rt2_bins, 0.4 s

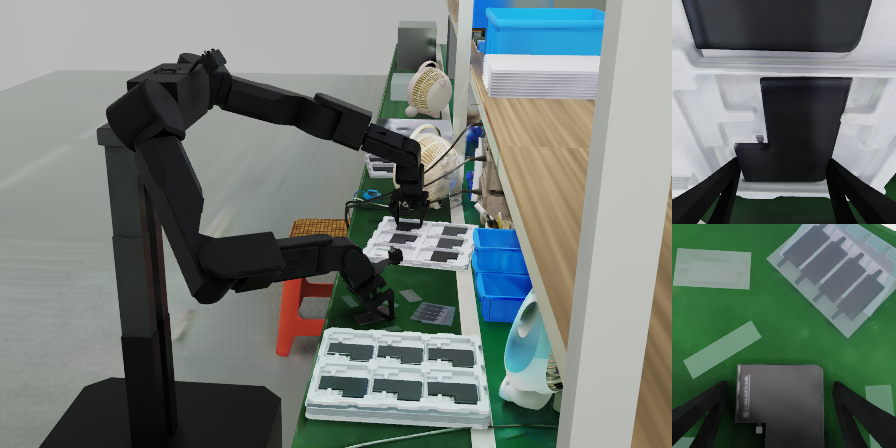R 499 -149 15, 45 23 -86, 48 -88 1, 81. L 546 422 16, 2 16 -99, -99 13 0, 65. Camera 579 -1760 805, -11 93 -34, 99 11 0

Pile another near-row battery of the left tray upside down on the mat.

0 127 132 150 142 127 132 47 130 129 133 128 127 126 123
